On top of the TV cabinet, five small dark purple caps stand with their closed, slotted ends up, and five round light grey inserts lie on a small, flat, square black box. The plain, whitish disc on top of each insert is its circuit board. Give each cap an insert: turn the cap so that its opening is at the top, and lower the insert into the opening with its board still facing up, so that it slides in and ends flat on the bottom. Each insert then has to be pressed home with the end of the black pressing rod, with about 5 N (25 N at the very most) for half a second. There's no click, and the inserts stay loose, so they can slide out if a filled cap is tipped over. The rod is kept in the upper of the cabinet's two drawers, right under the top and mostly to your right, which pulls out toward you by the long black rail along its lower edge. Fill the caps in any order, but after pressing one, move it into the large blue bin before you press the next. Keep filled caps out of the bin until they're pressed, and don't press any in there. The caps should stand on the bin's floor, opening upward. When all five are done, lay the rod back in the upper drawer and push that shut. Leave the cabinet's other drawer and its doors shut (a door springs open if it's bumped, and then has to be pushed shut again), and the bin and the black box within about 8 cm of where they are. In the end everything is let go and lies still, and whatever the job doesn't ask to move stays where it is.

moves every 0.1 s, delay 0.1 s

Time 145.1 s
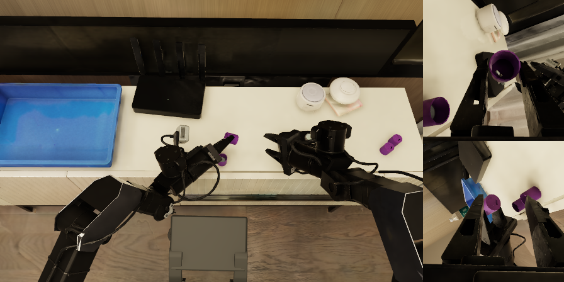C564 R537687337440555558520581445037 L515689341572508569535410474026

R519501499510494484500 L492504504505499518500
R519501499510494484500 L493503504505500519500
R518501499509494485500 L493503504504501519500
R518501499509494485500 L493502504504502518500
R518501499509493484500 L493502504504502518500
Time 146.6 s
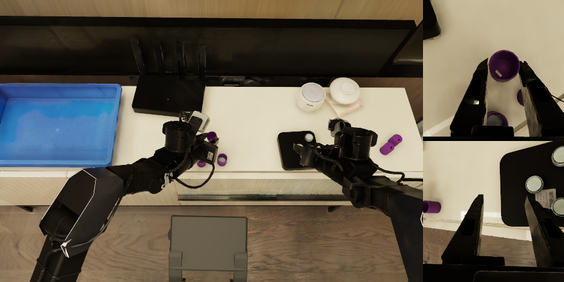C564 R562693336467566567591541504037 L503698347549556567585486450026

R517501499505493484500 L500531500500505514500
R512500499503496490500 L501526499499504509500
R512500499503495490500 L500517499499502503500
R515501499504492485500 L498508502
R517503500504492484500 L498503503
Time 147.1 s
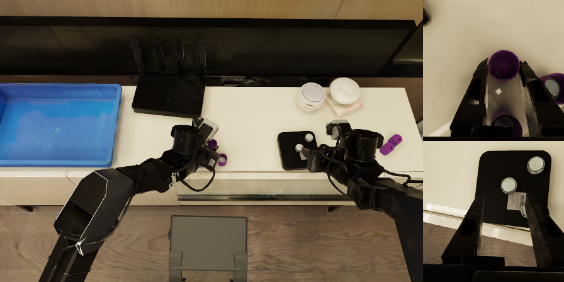C564 R568694335474569568597518518037 L503708346544563564583498444026

R517505500503492485500 L499502501
R511509500502496491500 L500502499
R506511500500499496500
R502512498
R502512499
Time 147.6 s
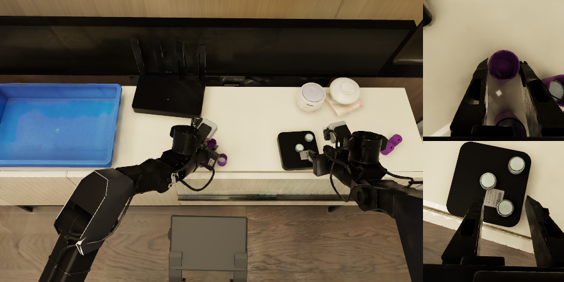C564 R573696335480569569596501527037 L503709347544563564583499445026

R502511499
R503511499
R503511499
R502508500
R502505500
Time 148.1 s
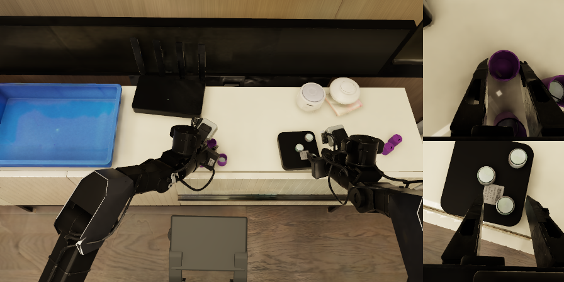C564 R574700335480570569596501527037 L503709347544563564583499445026

R501502500
R501501500
hold
R502510501 L500500500500500500516
R502520502 L500500500500500500516
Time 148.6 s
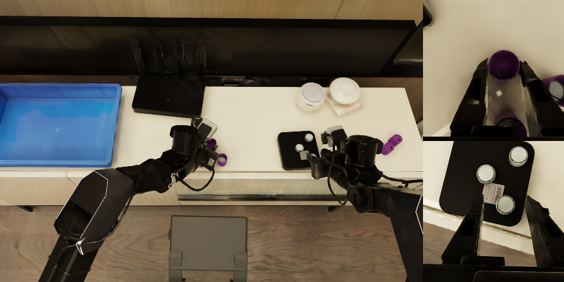C564 R574700336480569569596500527037 L503709347544563564583499445028

R502524500 L500500501500500500511
R501521498
R500512498499500499494
R500505499500500499494
R500502499500500500488
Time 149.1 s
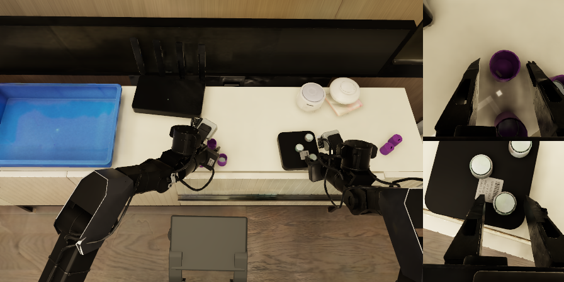C564 R574707336481570569596500527033 L503709347544563564583499445041

R500501500500500500488
R500500500500500500488
R500500500500500500488
R500500500500500500489
R500500500500500500494
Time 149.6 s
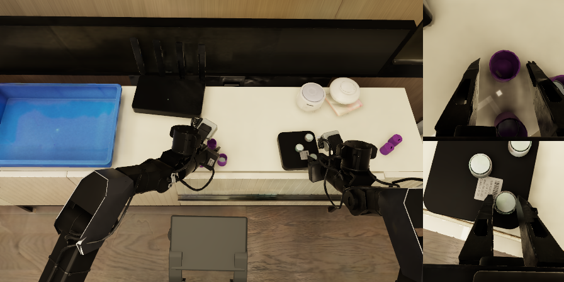C564 R574707336481570569596500527020 L503709347544563564583499444041

R500500500500500500494
R500500500500500500494 L500491499
R500500500500500500504 L500484500
L500479501
L501478501
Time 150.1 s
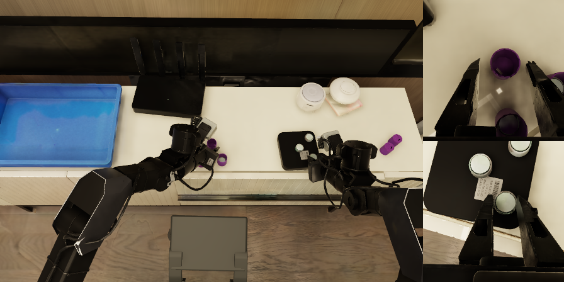C564 R574707336481570569596500527020 L503707346544564563583499444041

L502484500
L502488499
L502489499
L501489500
L501488500
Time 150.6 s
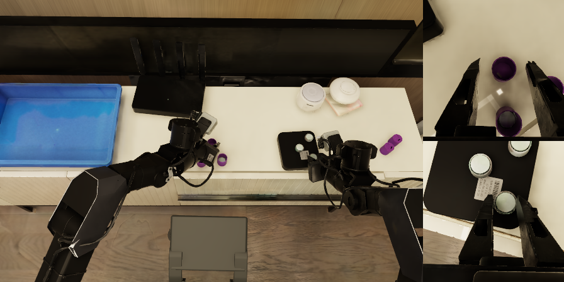C564 R574707336481570569596500527020 L503701347544564564583499444041

L501489500
L502492500
L502495500
L502497499
L501498499
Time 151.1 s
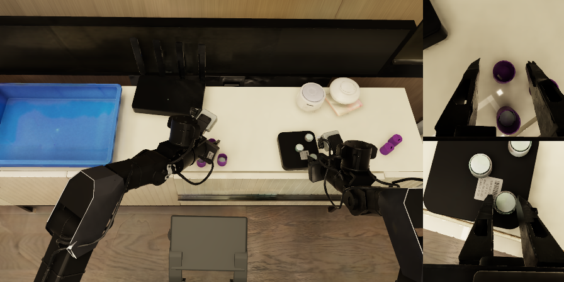C564 R574707336481570569596500527020 L503698347544563564583499444041

L502498499
L501498500
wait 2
R498485500500499500500 L496496499500497495500
R497470500 L491493498499495490500
R496462500500498500500 L488492498500495488500
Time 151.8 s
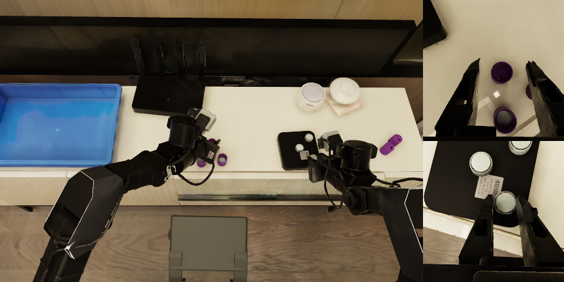C564 R574707335481571567596500527020 L503697346545561565584495446041

R482465506503497500500 L484493500500495488500
R468475507503496500500 L483495499499495487500
R464486504501496501500 L485495499499495488500
R462494503500496501500 L486495500499496489500
R461496504500497501500 L487495500499496489500
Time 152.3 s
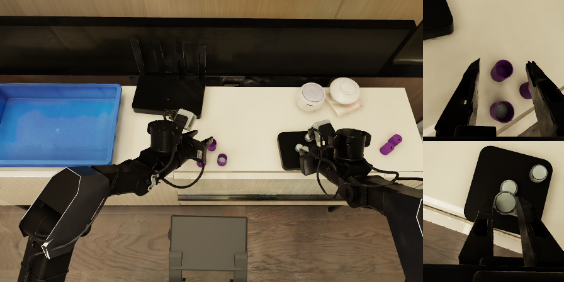C564 R564696337479570568595499531020 L497693345553551568585474453041

R457499503500496501500 L486494500499496489500
R470501502 L489496500499498493500
R470502502 L489496500499498493500
R467501503499498500500 L489495500499497489500
R457500503499496501500 L486495500498496488500
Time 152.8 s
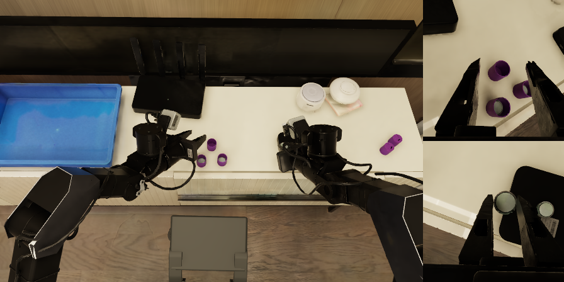C564 R550695339477570568594498534020 L493690345558543569581458458041

R469501501500497501500 L489497500499497493500
R470502501500497501500 L489496500499498493500
R467502503 L489494499498498489500
R458500504500497501500 L486494500498497488500
R469502501499497501500 L489497501499498493500
